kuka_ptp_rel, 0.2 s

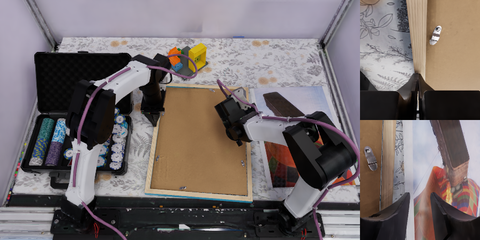R joints 32 97 46 -14 48 4, 321 -248 42, 64 -48 -60, 3 -76 65, 31. L joints -27 127 101 -65 3 -21, 340 111 33, -2 -5 -100, -10 -99 5, 0. Camera -186 -5 929, 51 3 -86, 2 -100 -2

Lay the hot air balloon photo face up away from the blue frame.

R: PTP_REL {A1 2.96, A2 1.35, A3 4.52, A4 -6.01, A5 0.94, A6 4.08}
R: GRIP(30.8)
